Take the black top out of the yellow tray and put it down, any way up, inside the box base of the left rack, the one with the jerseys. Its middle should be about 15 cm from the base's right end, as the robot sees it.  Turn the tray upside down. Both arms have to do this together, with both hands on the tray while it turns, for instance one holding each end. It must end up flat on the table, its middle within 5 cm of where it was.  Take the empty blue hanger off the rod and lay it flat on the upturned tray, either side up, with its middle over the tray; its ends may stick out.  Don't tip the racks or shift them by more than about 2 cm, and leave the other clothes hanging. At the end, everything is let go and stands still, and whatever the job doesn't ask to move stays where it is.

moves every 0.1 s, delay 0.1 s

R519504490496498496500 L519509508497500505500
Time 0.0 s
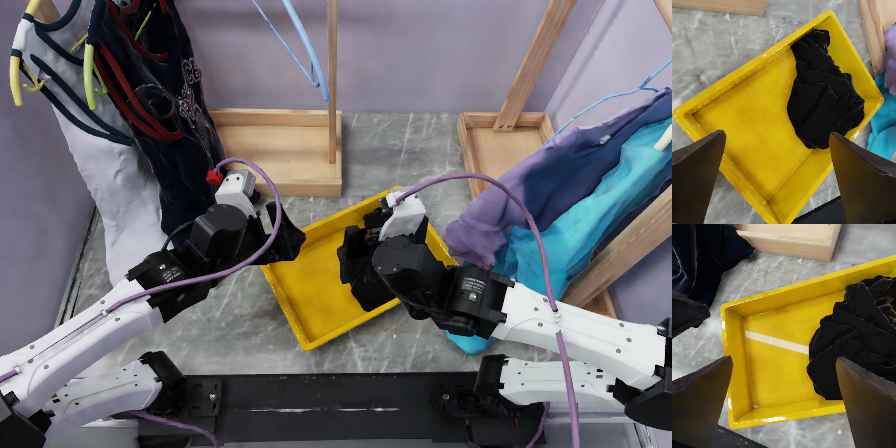C559 R518680349464540584593520531087 L482688358542547578587454481087

R538509480491497491500 L537517516495500510500
R555512471487496488500 L554522523493500514500
R564513467485496486500 L560518528494498515500
R566516466484495484500 L557512530496496513500
R565517464483494483500 L555502531499495511500
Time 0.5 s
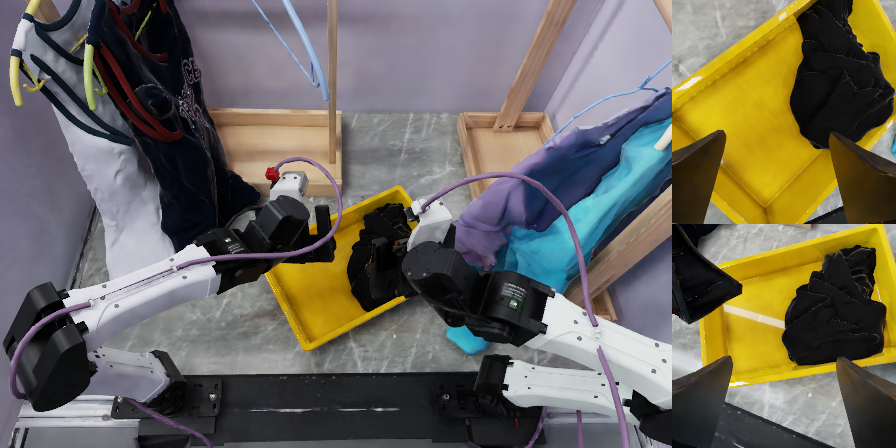C559 R533682342465552578594515532087 L498702363534564569593470482087

R565518463482493482500 L555505531498495512500
R565517461482492482500 L553513529496495515500
R564517460482491482500 L551518526495496517500
R563516459482490482500 L550519524494496517500
R543513468487489486500 L542517520494496517500
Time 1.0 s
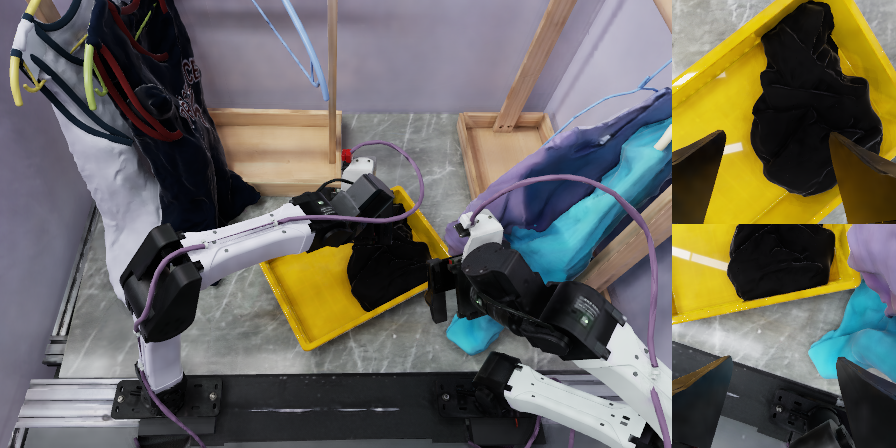C559 R558688331475571566595505531087 L523709375523573565597484484087

R522507477491489491500 L535515516495496516500
R502502485496487496500 L520511509496496514500
R498498492499490498500 L509507504497497513500
R498495496500494500500 L498502499498497510500
R498495498501496500500 L493497498500497507500
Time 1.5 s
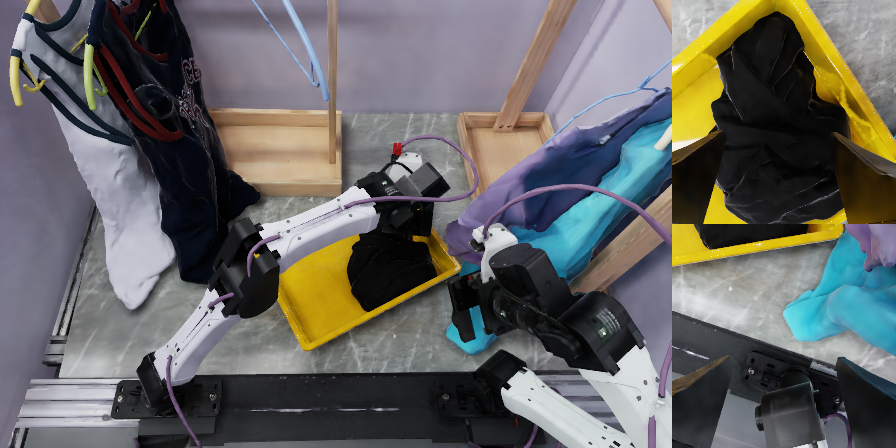C559 R566691324479580556593500536087 L538716382512580559599496485087

R498495500501497501500 L491495497501497505500
R499497501 L494493499502497503500
R500498501 L497492500503497502500
L498491501503497501500
L500493501503498501500
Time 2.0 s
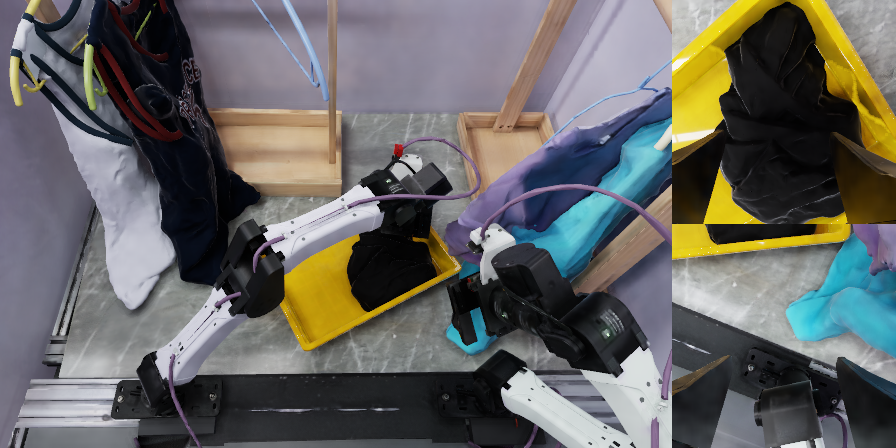C559 R566690324476580555591500541087 L537716381508581558599501486087

L500497501
hold
L499503501
L499503500
hold
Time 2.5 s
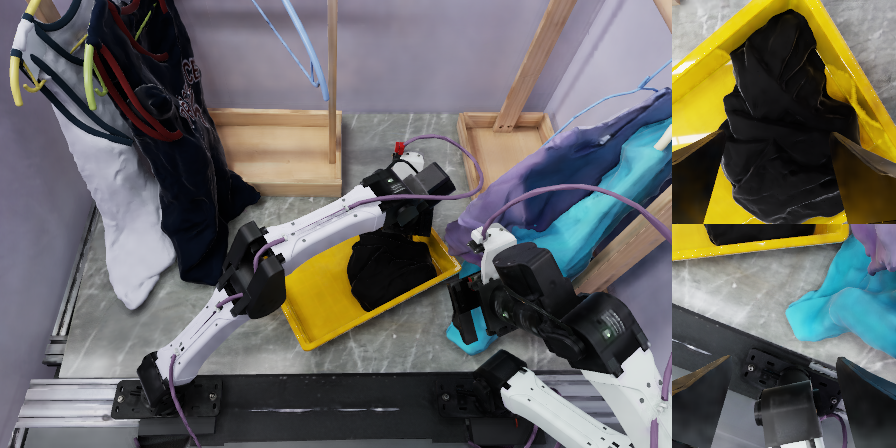C559 R566690324476580555592500540087 L537715381506580560599502488087

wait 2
L501512505
L501525511
L501537515
L501545516
L501545518
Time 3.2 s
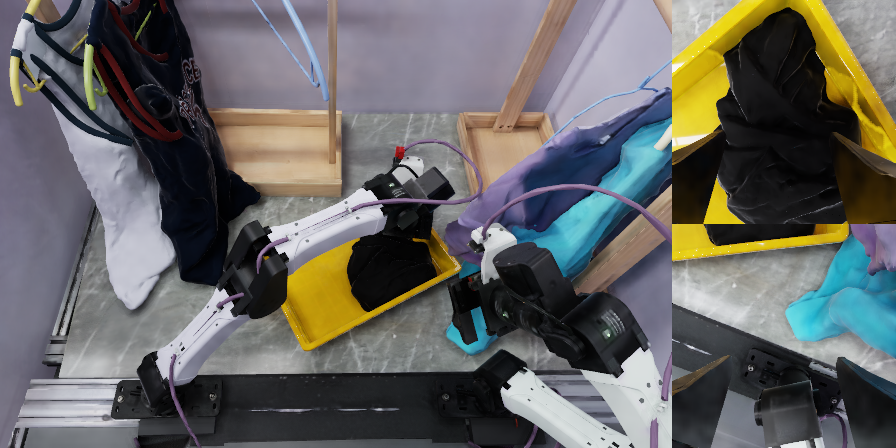C559 R566690324476580555592500540087 L537720382506580560599502488087

L500543518
L500540517
L500538515
L499530512
L495526508
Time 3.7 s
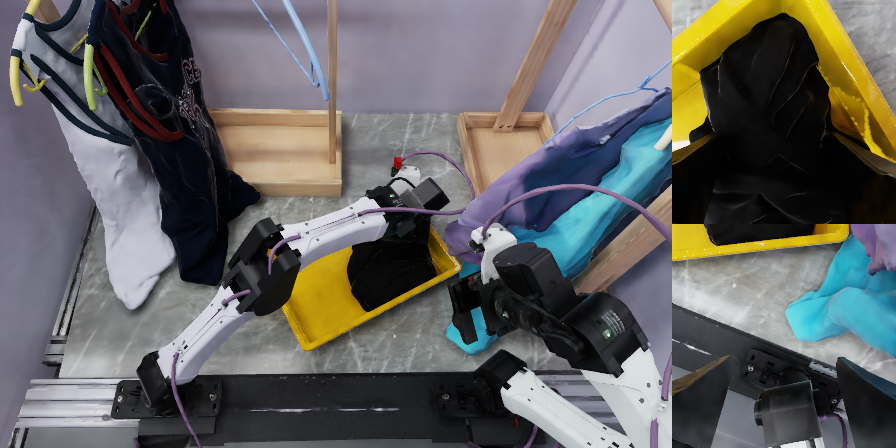C559 R566690324476580555592500540087 L539732386507579561599500489087

L492521505497501502500
L492521505497501502500
L492521505497501502460
L492520505497501503460
L488520504497501504460
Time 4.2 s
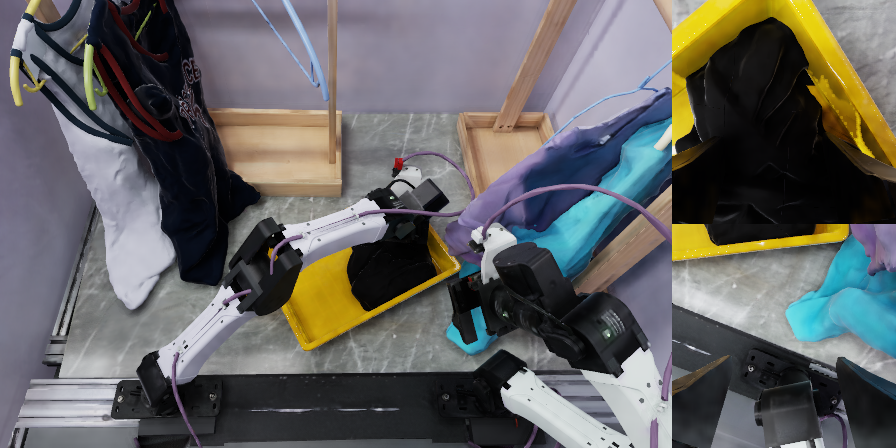C559 R566690324476580555592500540087 L540732388509577563599498488065

L490522498495502505460
L492522495495502505460
L494523493494502504460
L494523493495502504460
L494522493495502504460
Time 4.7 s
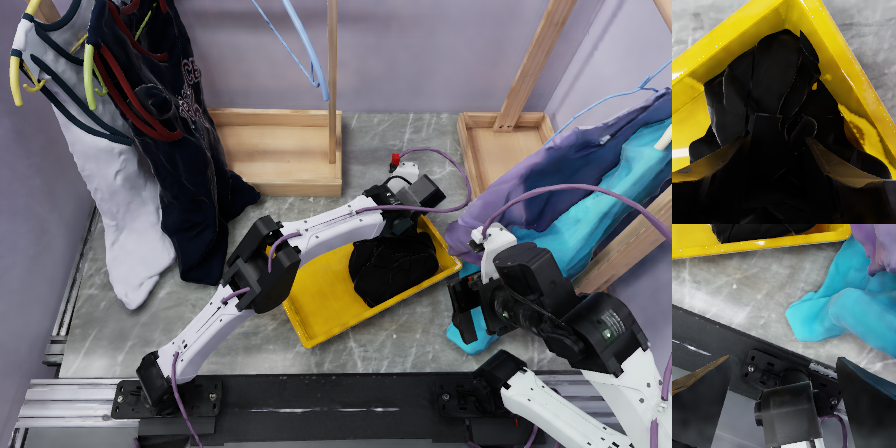C559 R566690324476580556592500540087 L539732390508577564599499489041

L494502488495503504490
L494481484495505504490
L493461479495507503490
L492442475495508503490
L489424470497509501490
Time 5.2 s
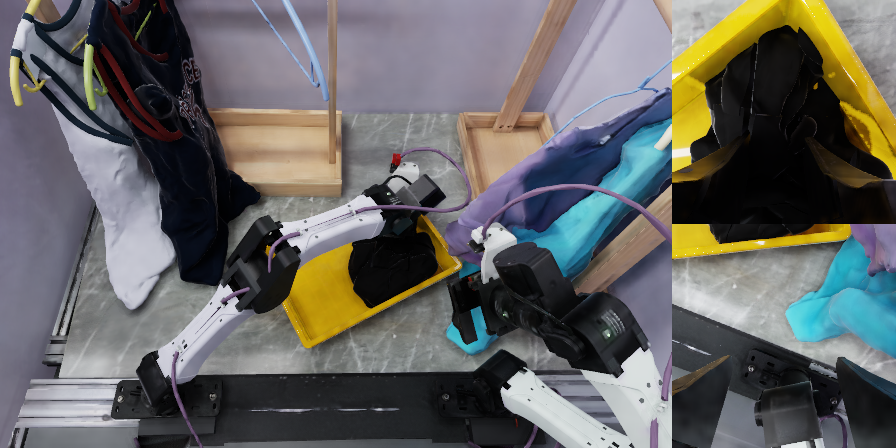C559 R566690324476580556592500540087 L539732390508577563599500488041

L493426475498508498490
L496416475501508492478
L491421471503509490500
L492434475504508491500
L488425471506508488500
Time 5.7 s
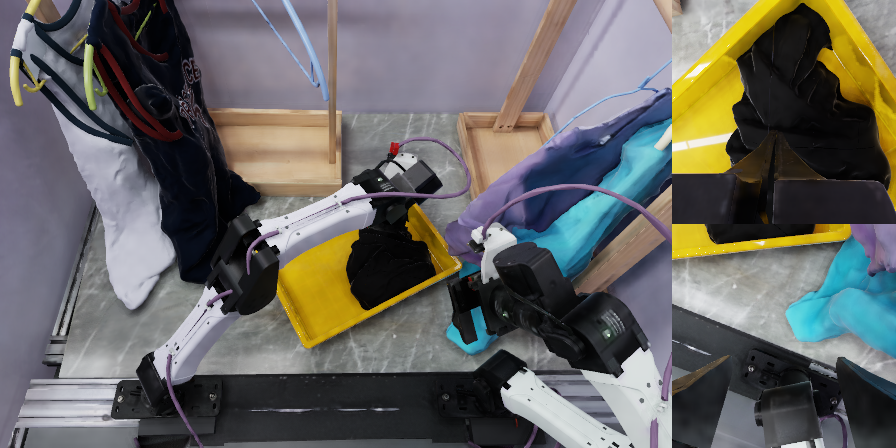C559 R566690324476580556592500540087 L531717382508581558598504480000

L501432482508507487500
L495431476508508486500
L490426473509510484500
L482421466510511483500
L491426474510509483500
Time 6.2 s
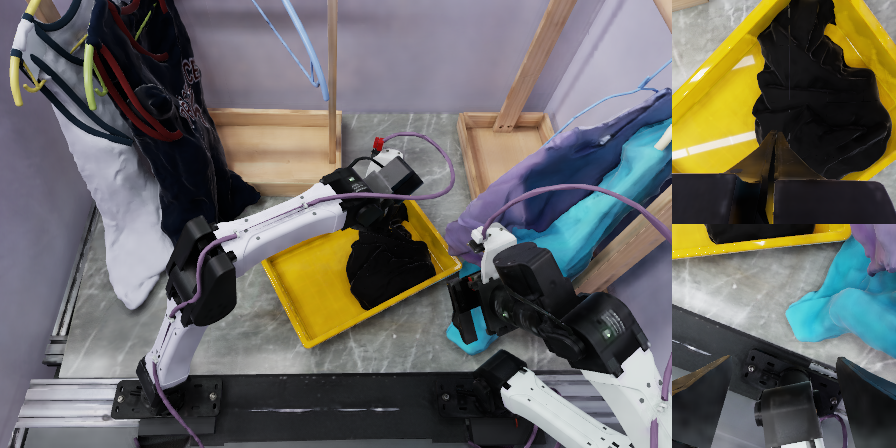C559 R566690324476580556592500540087 L523705375516579559597499474000

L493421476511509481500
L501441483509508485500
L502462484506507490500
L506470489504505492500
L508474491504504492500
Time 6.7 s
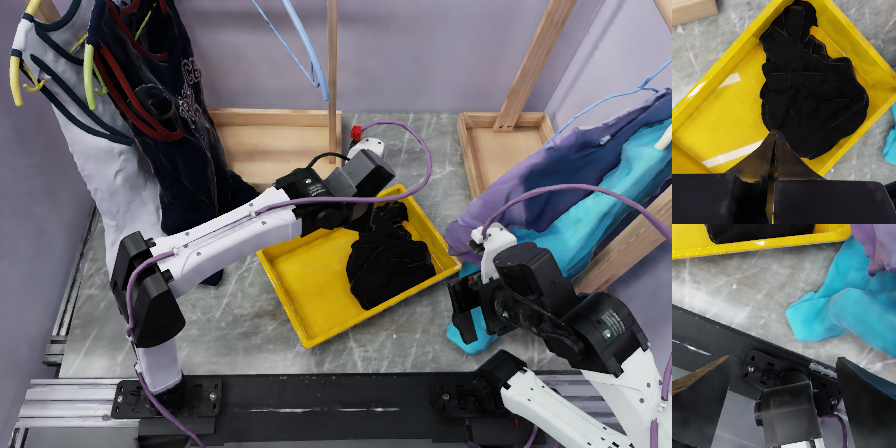C559 R566690324476580556592500540087 L518690370528573563594491469000

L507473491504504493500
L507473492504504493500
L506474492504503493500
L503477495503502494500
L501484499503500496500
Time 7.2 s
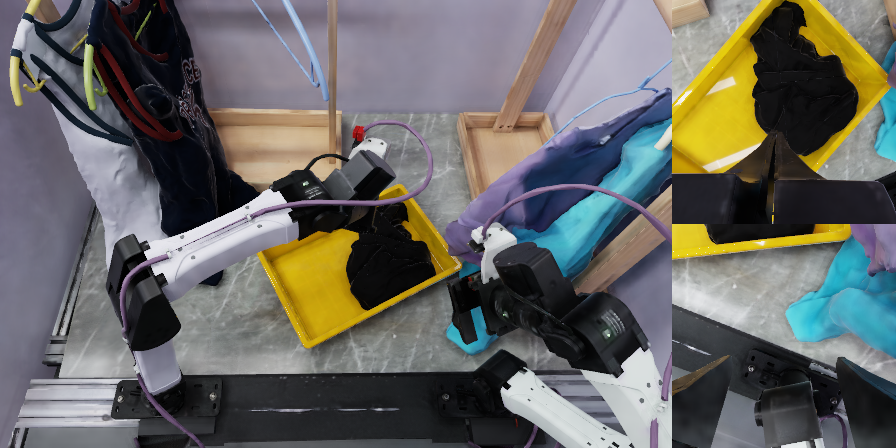C559 R566690324476580556592500540087 L520686368533570563593488465000

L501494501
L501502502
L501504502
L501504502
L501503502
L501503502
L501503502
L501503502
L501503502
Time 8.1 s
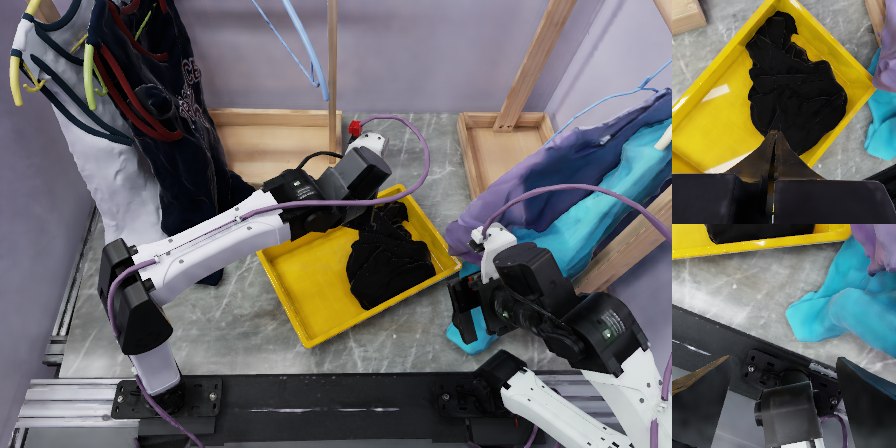C559 R566690324476580556592500540087 L520683367535568564592485465000

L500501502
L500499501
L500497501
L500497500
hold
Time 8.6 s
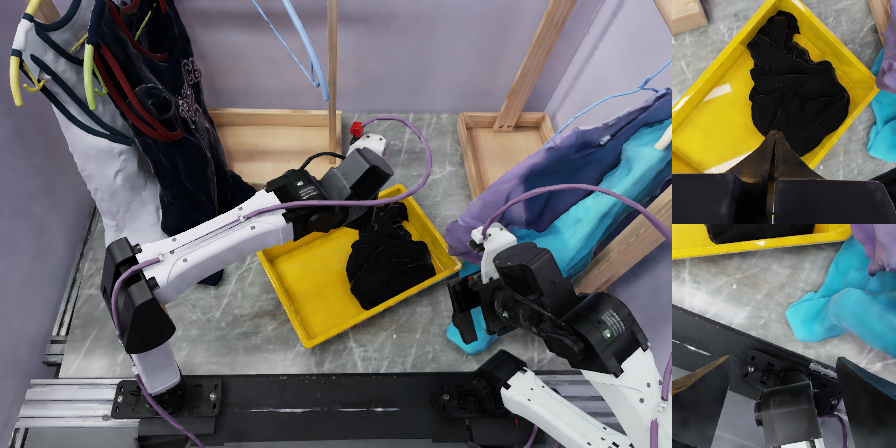C559 R566690324476580556592500540087 L520683368535568564593486465000

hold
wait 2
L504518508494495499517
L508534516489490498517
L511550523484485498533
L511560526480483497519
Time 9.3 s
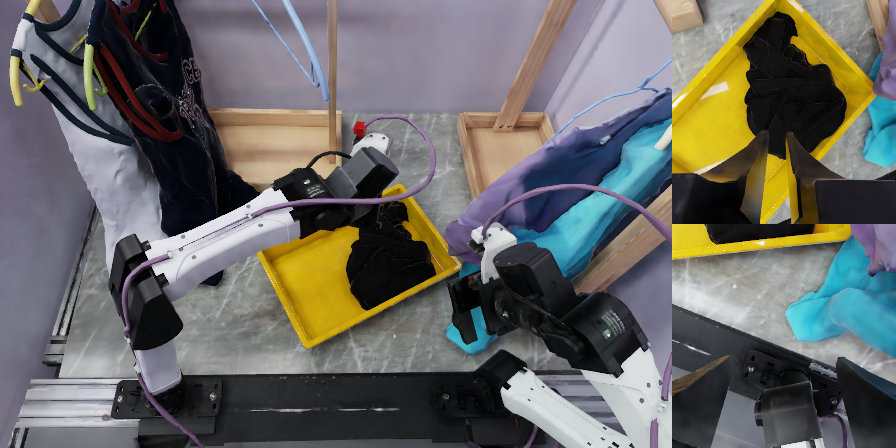C559 R566690324476580556592500540087 L523687370533570564594485469018

L509559526479481496530
L509554524479481494518
L510551522479480494530
L510552521479481494518
L508549518480482495530
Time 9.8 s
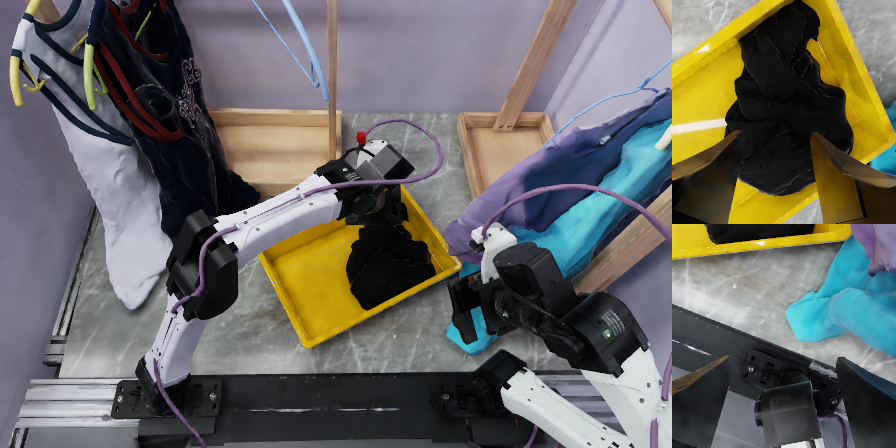C559 R566690324476580556592500540087 L529709381521582553597479494062

L504547514480483496518
L501535508483486497513
L499525505486489497500
L496513500490493498500
L494506497492495499500
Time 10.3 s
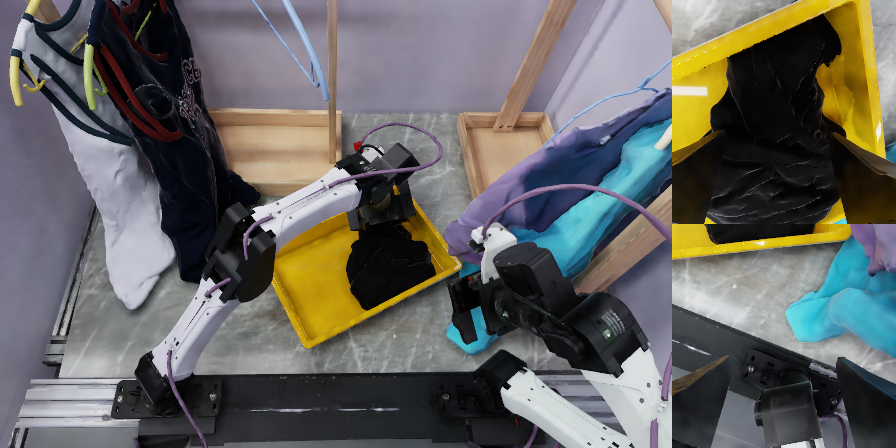C559 R566690324476580556592500540087 L533724387516589543596476513086

L493503497494497499500
L493504498495498500500
L493506498495498500500
L492505498495498500500
L493505498496498500500
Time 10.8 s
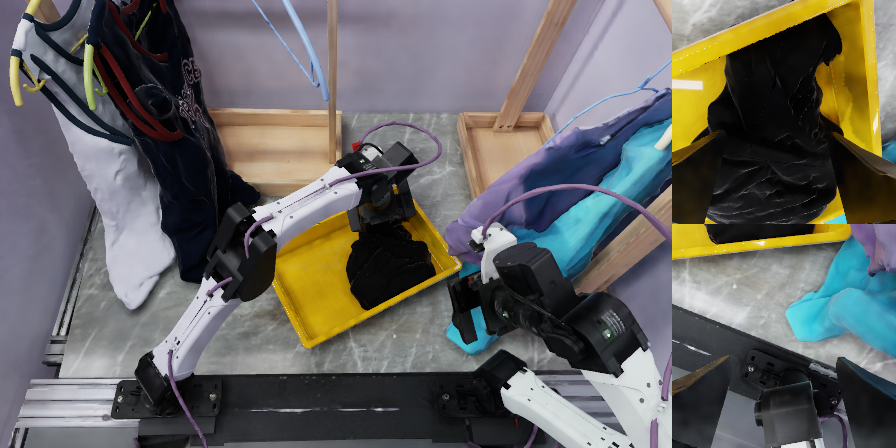C559 R566690324476580556592500540087 L533724387517590541595475516086

L494505499497499501500
L496504498
L498504497
L499503497
L500503498
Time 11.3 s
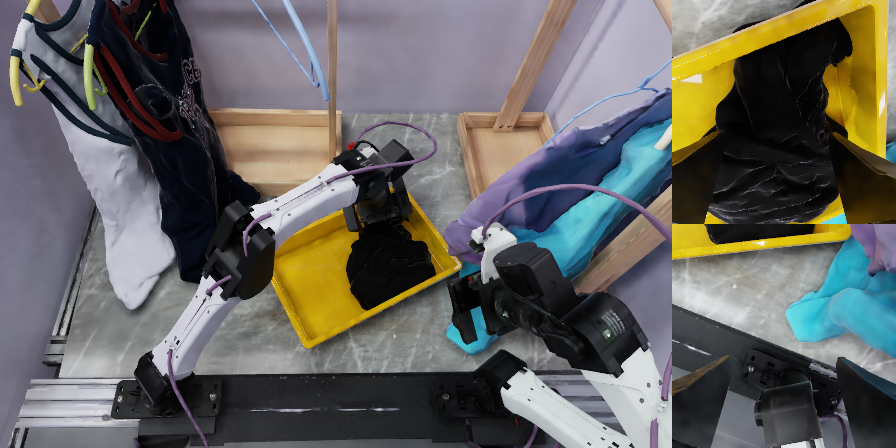C559 R566690324476580556592500540087 L531724387516591539595475518086

L500503499
L500503499
L500503499
L500503499
L500502499
L500502499
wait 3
L501509505499500503500
L503516510499500506500
L505521514499500507500
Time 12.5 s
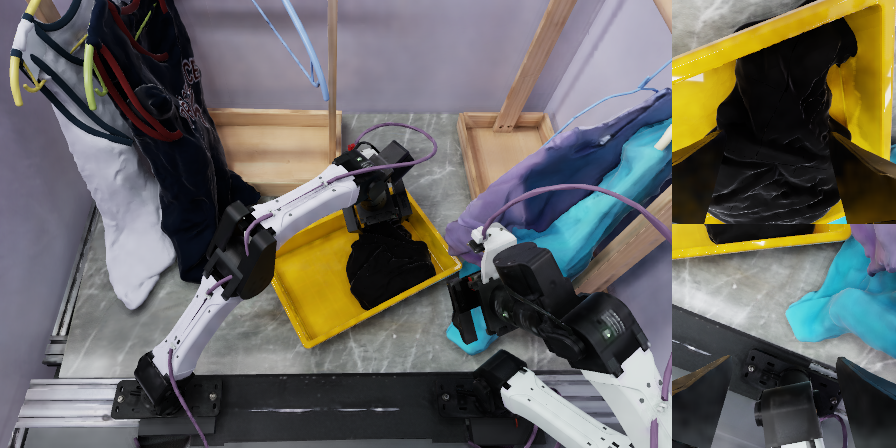C559 R566690324476580556592500540087 L532727387515592537596477519086

L505518515500500507500
L500506510501500506500
L500503509502500504500
L497508506502500503500
L497510507502500503500
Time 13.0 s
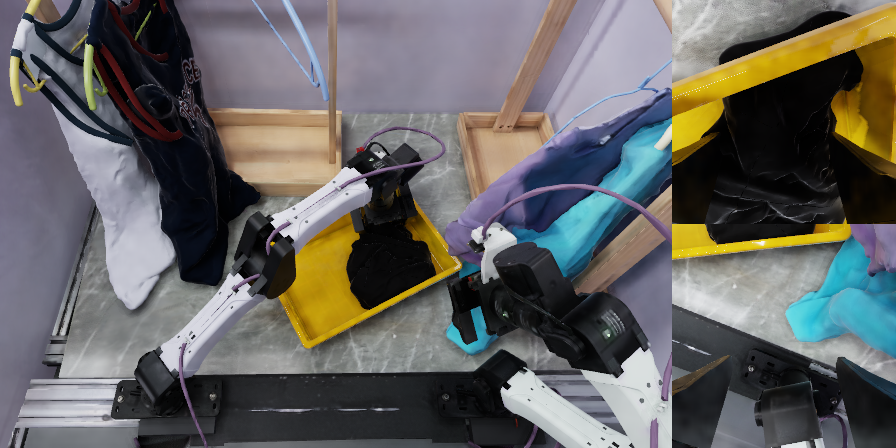C559 R566690324476580556592500540087 L534734391510593535596482520086

L498510507502501502500
L499510507502501502500
L499513507502501502500
L499516508502501502500
L500518509502501502500
L500520510502501502500
L500520510502501502500
L500519510502501502500
L500519509502500502500
L500519509502500502500
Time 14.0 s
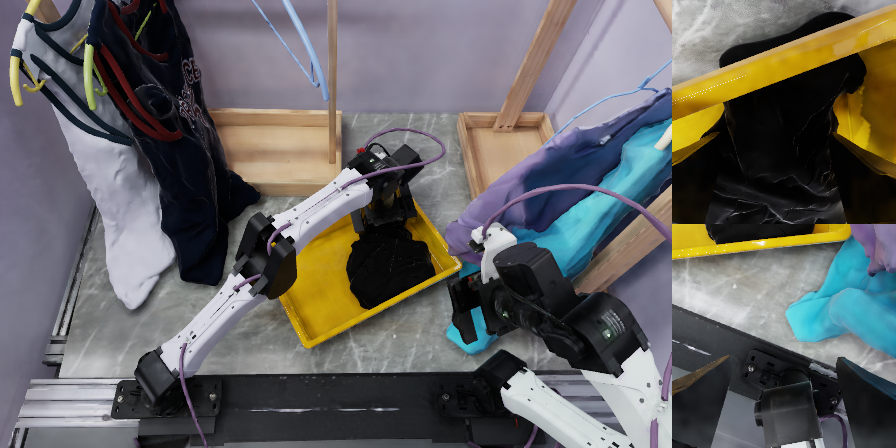C559 R566690324476580556592500540087 L534735391510593535597483519086

L500519509502500502460
L500520509502500502460
L501519509502500501460
L503519508501501500460
L503519508501501500460
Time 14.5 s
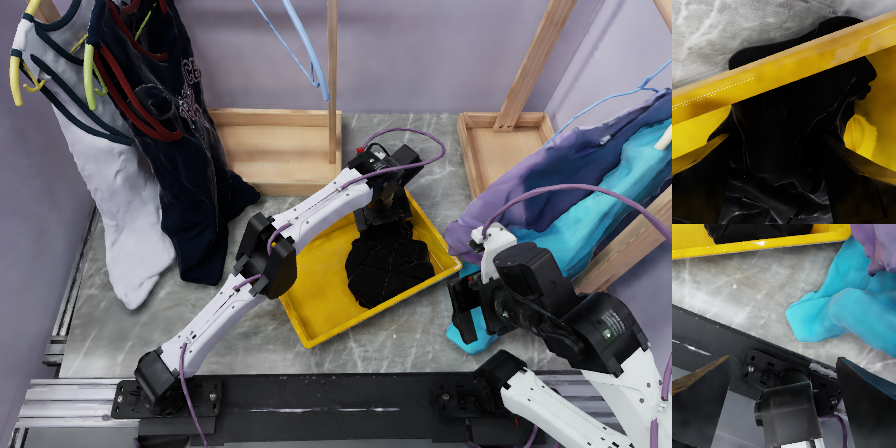C559 R566690324476580556592500540087 L533735391508593536597484520069

L503519508501501500460
L503519508
L503519508
L503519508
L503519507
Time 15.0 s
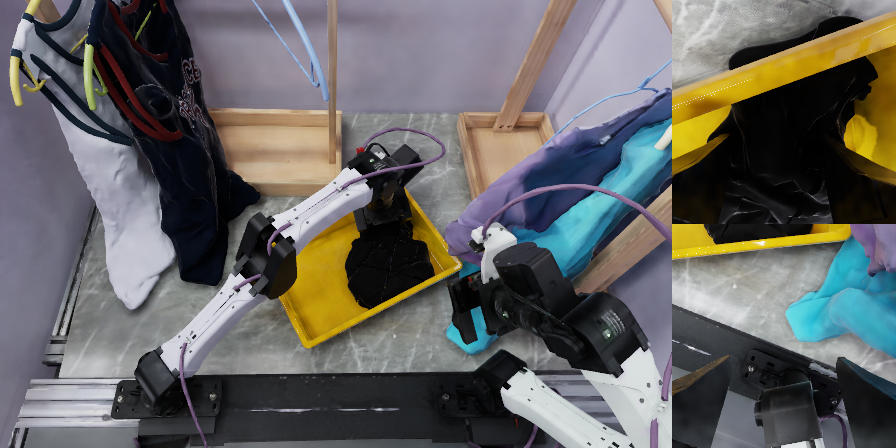C559 R566690324476580556592500540087 L533735391508593536597484520068

L503519508
L503519508
L503519508
L503519508
L503519508
L503519507
L503519508
L503519508
L503519508
L500500500500500500490
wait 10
L501497497501502501490
L502492493503503502490
L502484490505505504490
L501477488507506505490
L500468484509508507460
L498467481509510509460
L498457481511511508464
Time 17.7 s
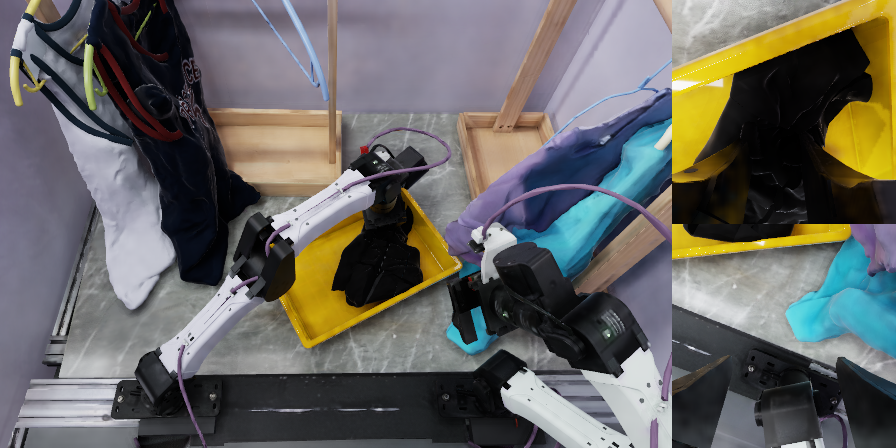C559 R566690324476580556592500540087 L533731389505592540598488516031

L499445480511512507474
L500448484510510504479
L501453491508507501480
L500460496506505499481
L499467498505503499481
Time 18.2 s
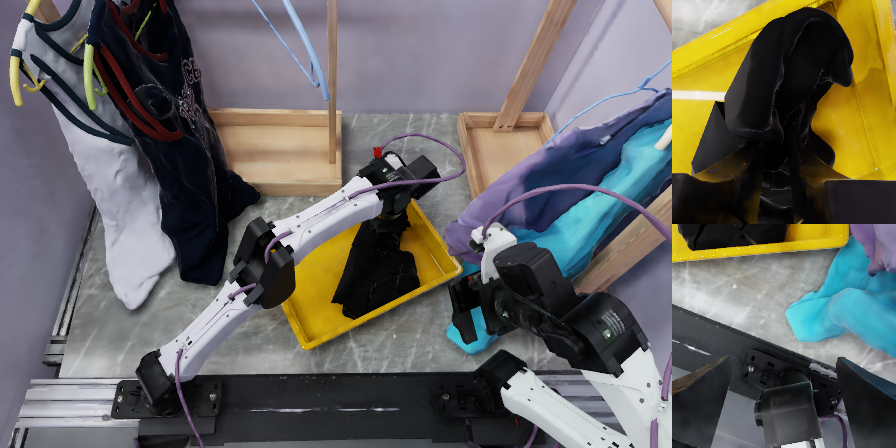C559 R566690324476580556592500540087 L533726384501589545600496506019

L499468499505503498482
L500467500505503497490
L501468500505502497490
L501475501504501498490
L500487501503500499490
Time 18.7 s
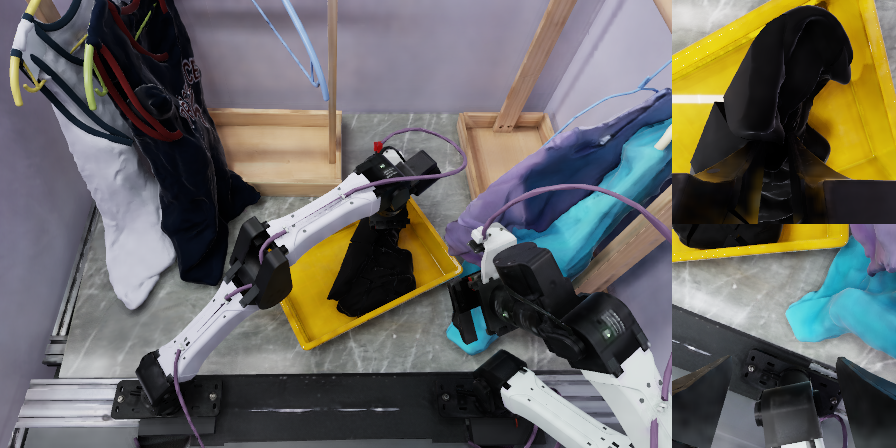C559 R566690324476580556592500540087 L533719383503588547600494503018

L501498502
L500504502
L501505502
L501504501
L501504501
L501504501
L501505501
L501504501
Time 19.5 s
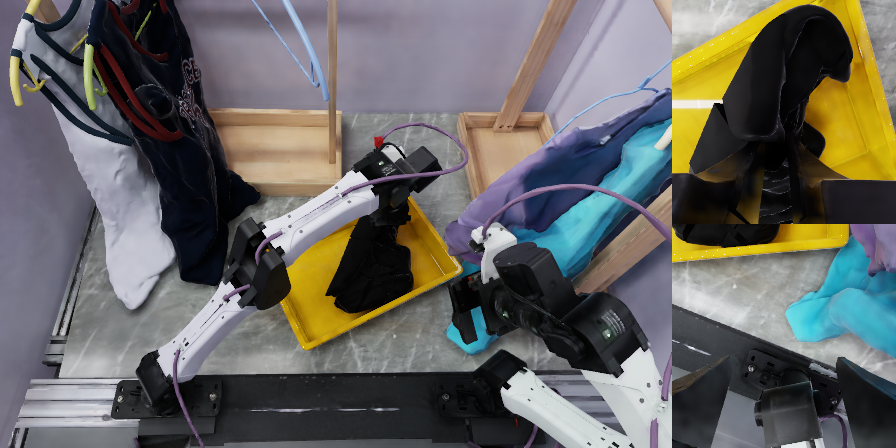C559 R566690324476580556592500540087 L533717383504587549600494503018

L501504501
hold
hold
hold
hold
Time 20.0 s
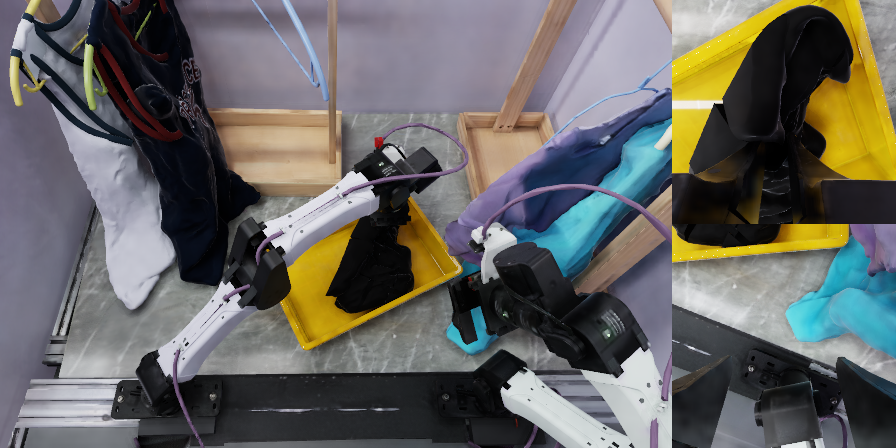C559 R566690324476580556592500540087 L533717383504587549600494503017

hold
L494486494503504499490
L489471488506508497490
L485454483509512495490
L491430485514515490490
L497423488517517488490
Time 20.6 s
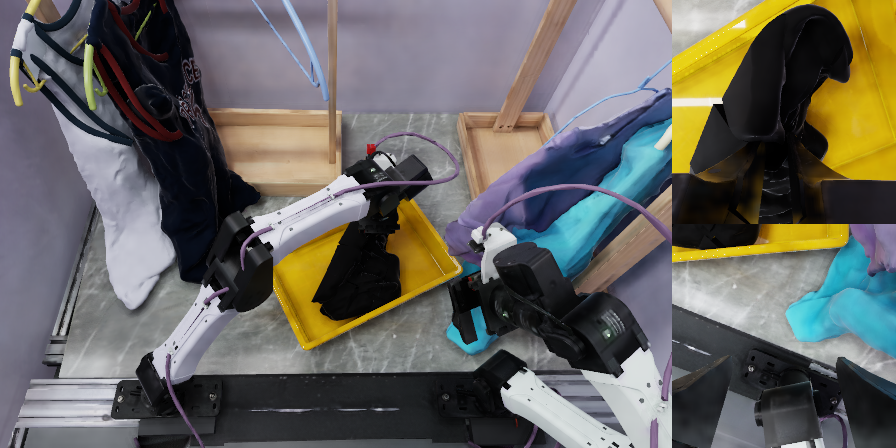C559 R566690324476580556592500540087 L527715379504587549600496498017

L496431486516517490490
L494442485514517493490
L492449485513517495490
L491450484513517495490
L491447483513517494490
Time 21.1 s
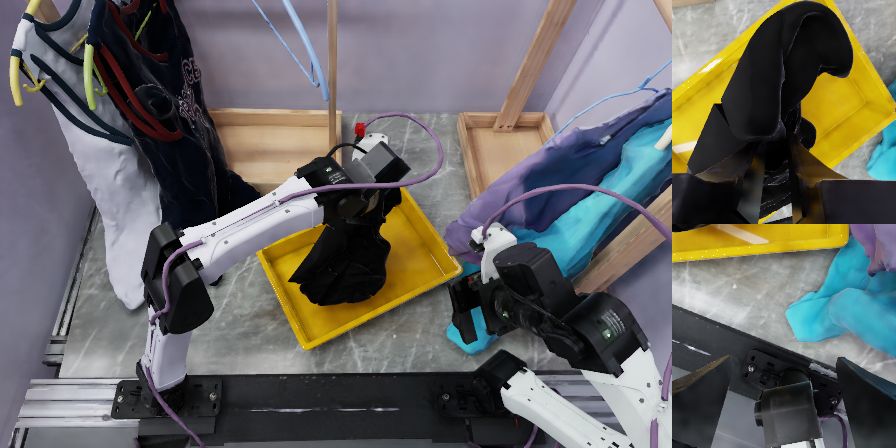C559 R566690324476579556592500540087 L521691373522576561597488479017

L497459487510514495490
L504473493506510495490
L509489497503507497490
L510501498500506499490
L509503498499505500490
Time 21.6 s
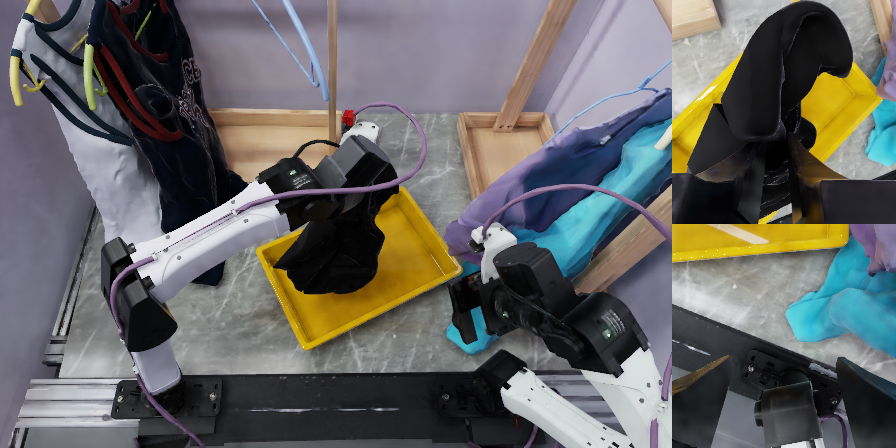C559 R566690324476579556592500540087 L518679369532569566594486469017

L510502498499505499490
L509501499500504499490
L508501500
L506502500
L504502501
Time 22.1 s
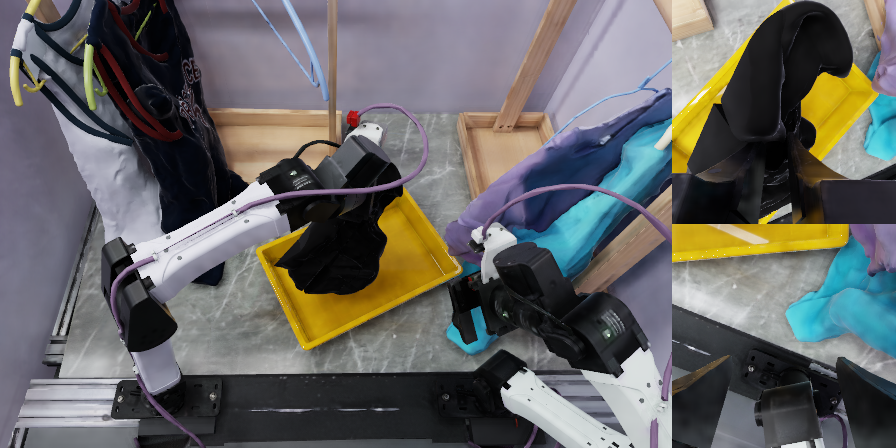C559 R566690324476579556592500540087 L519679369535569564593486465017

L502503501
L500502501
hold
hold
hold
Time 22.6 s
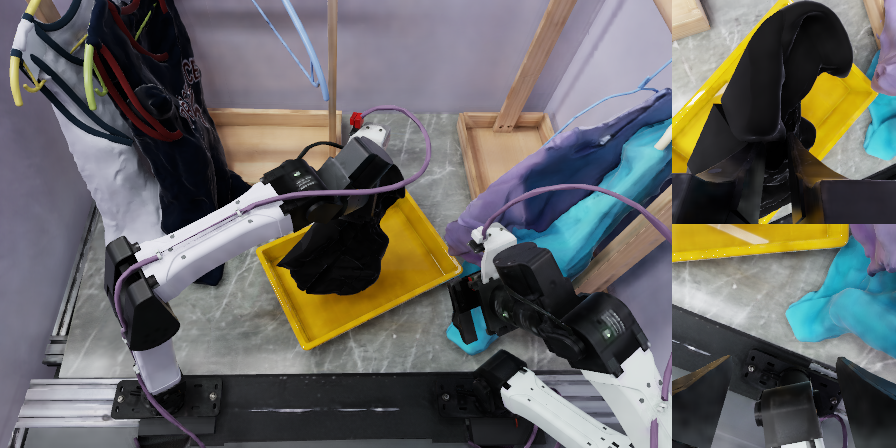C559 R566690324476579556592500540087 L520680369535569564592486464017

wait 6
L485499506500497498490
L471500511499494496490
L458501515499492494490
L461495513499493493490
L462488514501493490490
L465488512501494489490
L460494513500494490490
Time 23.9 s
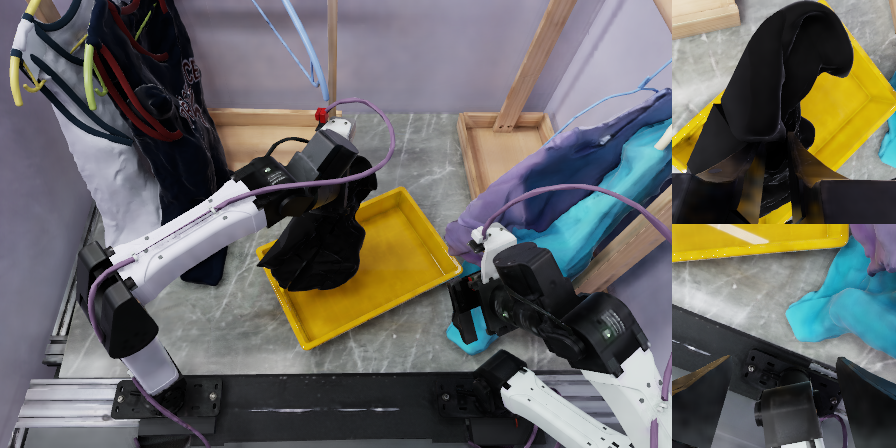C559 R566690324476579556592500540087 L507682374532569565595482473017

L467496511500495492490
L467495513500495491490
L468496512500496491490
L462498513500495491490
L467496511501496492490
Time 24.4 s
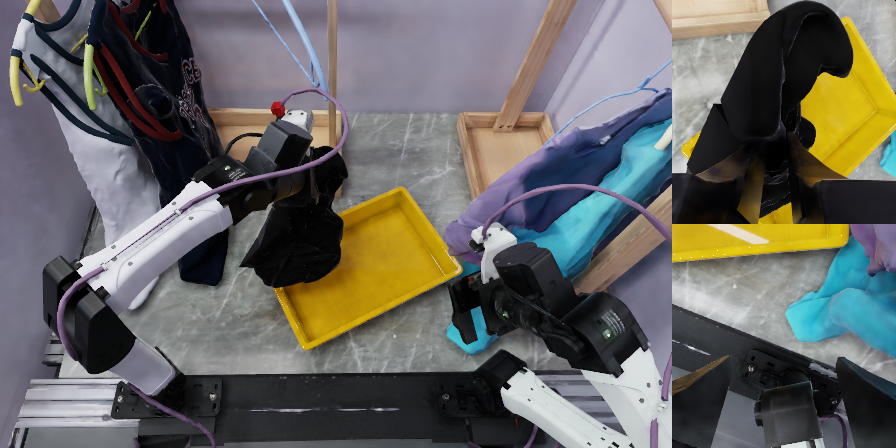C559 R566690324476579556592500540087 L493682379531568567595474482017

L470495514502497492490
L473495517502498492490
L469498523501497491490
L473498519501497493490
L478499523502498493490
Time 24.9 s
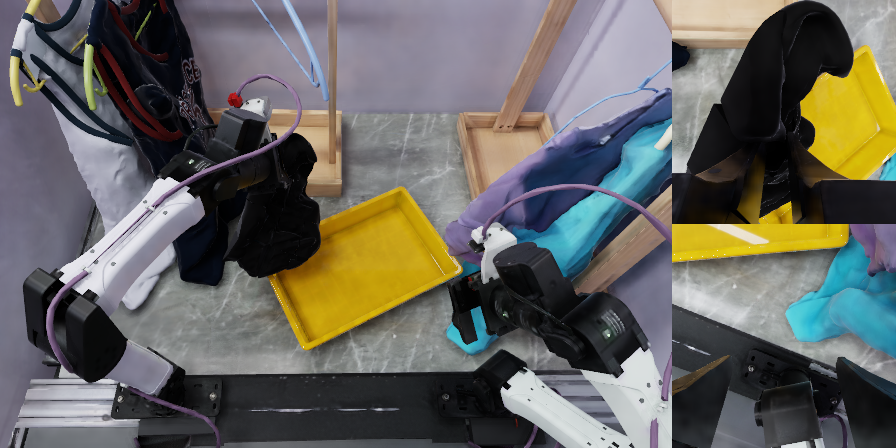C559 R566690324476579556592500540087 L479682387529565570594467492017

L484499527503499493490
L484501535503499492490
L486504532501499494490
L492504536502500494490
L499498540504501493490
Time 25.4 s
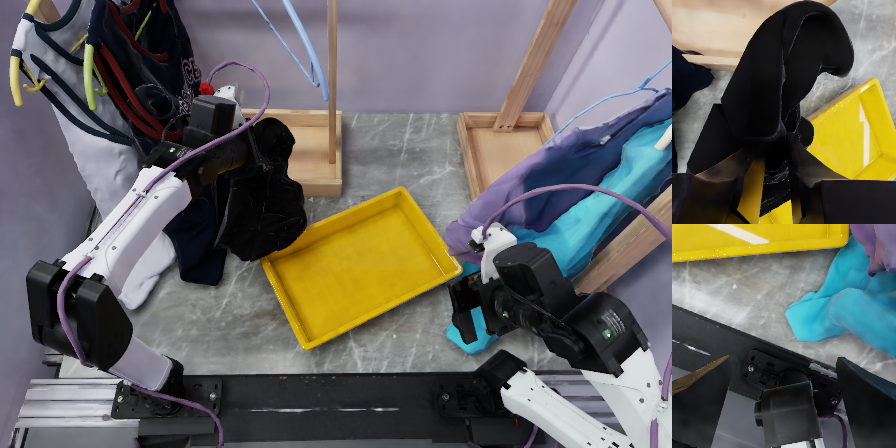C559 R566690324476579556592500540087 L470685397528564572592462499017

L500490549507500492490
L499486543507500493490
L498486543507499493490
L499487543507500493490
L500487550507500493490
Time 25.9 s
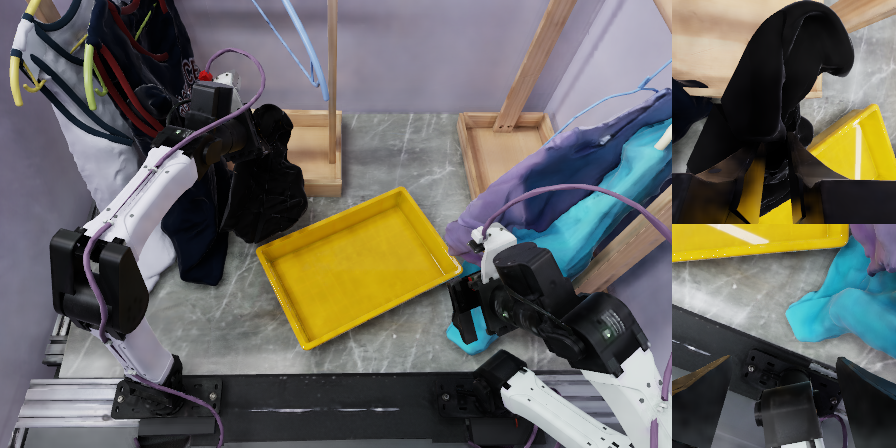C559 R566690324476579556592500540087 L469687410529562573591458500017

L499489542506499493490
L498491542505499493490
L499490542506499493490
L499487550507498492490
L498489541506498493490
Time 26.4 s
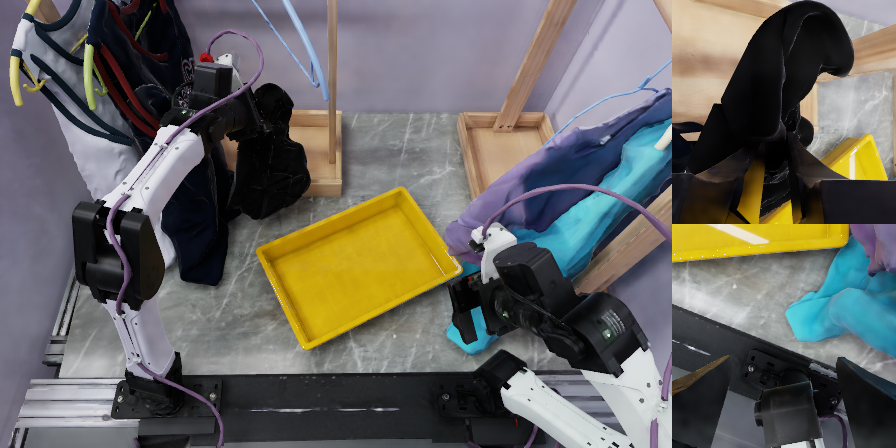C559 R566690324476579556592500540087 L469687424530558575589455500017

L497491541505498492490
L497491542504498492490
L497489549505498491490
L496492539504498493490
L498501534502500494490
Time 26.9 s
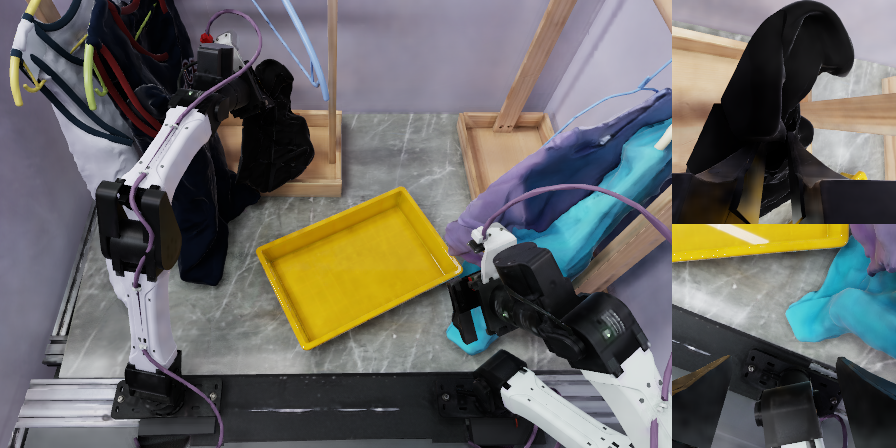C559 R566690324476579556592500540087 L468687443530552580587450499017

L501506534502503495490
L503507542503504495490
L501509532502504496490
L504522519500508499490
L510529507500514502490
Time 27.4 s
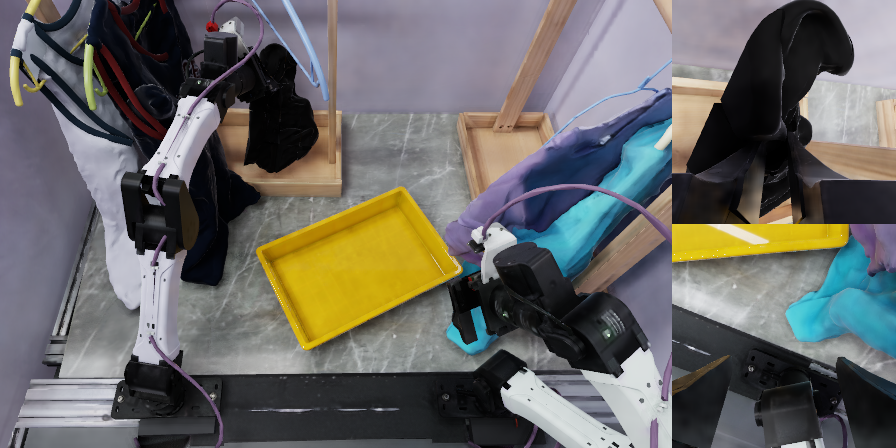C559 R566690324476579556592500540087 L470691457533547582585447496017

L514523506502516503490
L518525505505519506490
L521528502506521508490
L518526500505519507490
L519535497505520511490
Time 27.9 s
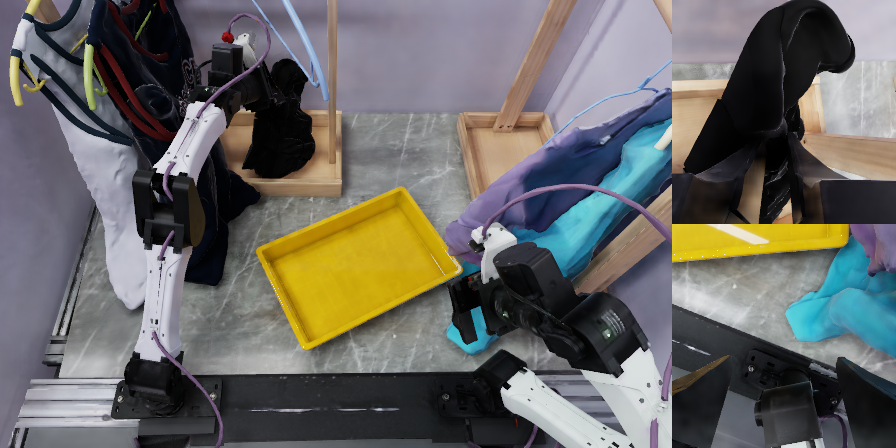C559 R566690324476579556592500540087 L473701459541549576586451485017

L520544495505520515490
L516539494504516513490
L515544492504516516490
L514546491505516518490
L510537494504513514490
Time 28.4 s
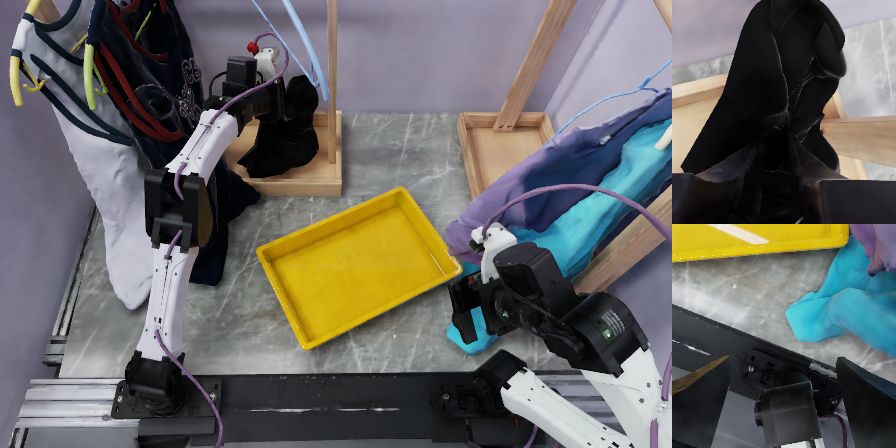C559 R566690324476579556592500540087 L479712457548552571588467465017

L506529496502509510490
L502520498501505505540
L498514500500502503540
L498514499499501502540
L498515498498501501533
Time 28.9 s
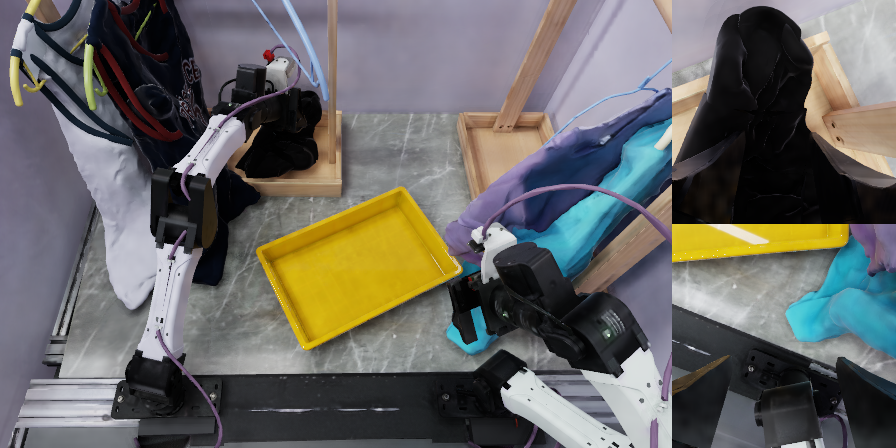C559 R566690324476579556592500540087 L482716456549554569587477456055

L498514498498501501529
L499512498498501500519
L499508499
L500504499
L501502499
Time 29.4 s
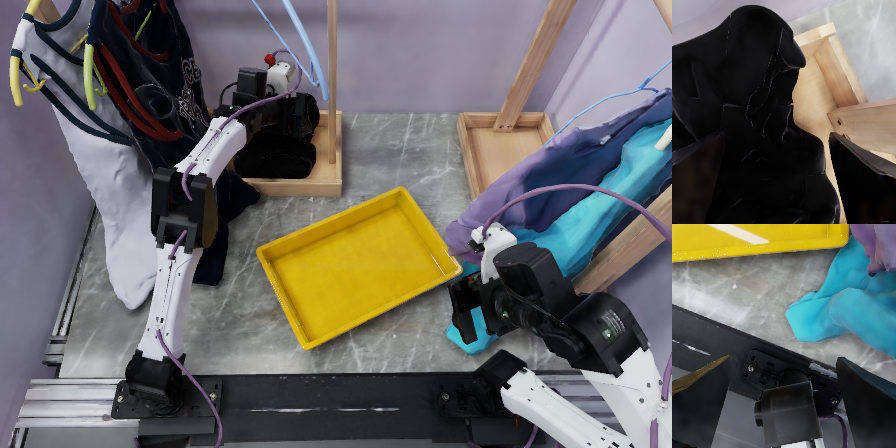C559 R566690324476579556592500540087 L482719456549555568587478455086

L501501498
L497481494498497500500
L493460489498493501500
L490440484497490501500
L485418482498487501500
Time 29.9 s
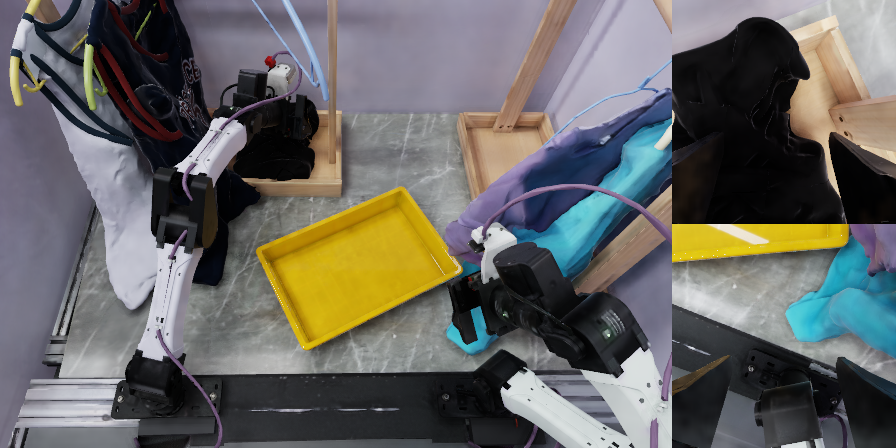C559 R566690324476579556592500540087 L481721455548557567587478457086

L488417486500488500500
L492424491503491499500
L496442493504494499500
L498459492503495499500
L499465493502496499500
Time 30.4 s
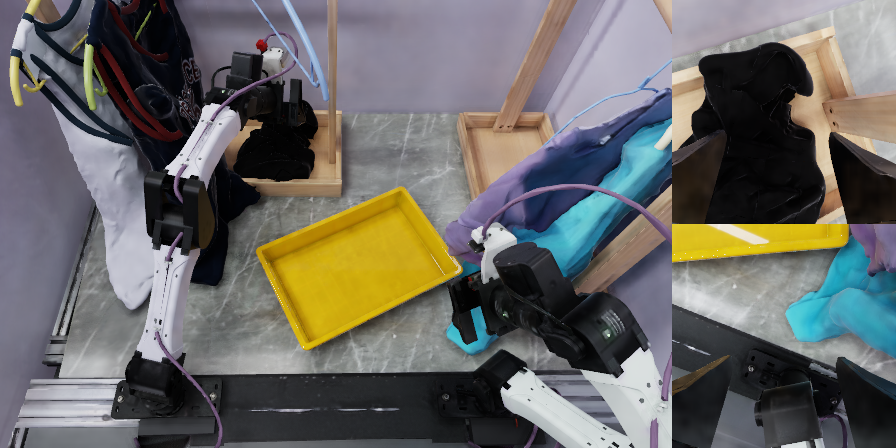C559 R566690324476579556592500540087 L478709453541561568591479464086

L500463495504496498500
L501464496504497498500
L501467499505498498500
L501477501504499499500
L500491502
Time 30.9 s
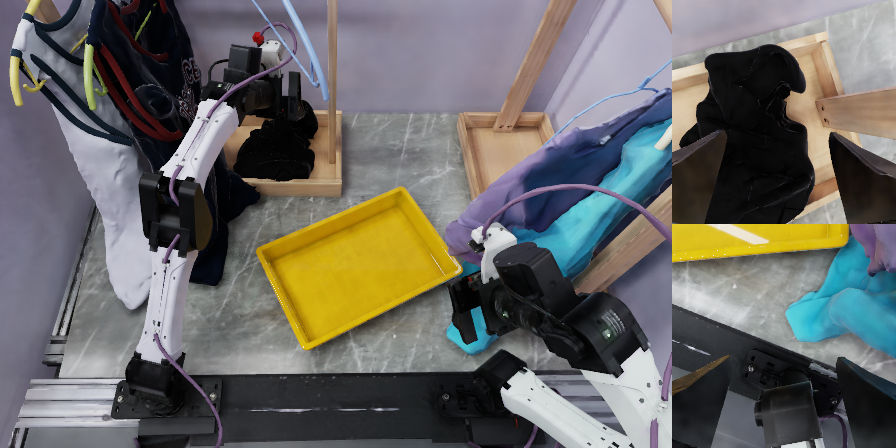C559 R566690324476579556592500540087 L477700451539559571592478467086

L500504502
L500511500
L500511500
L500510501
L500509501
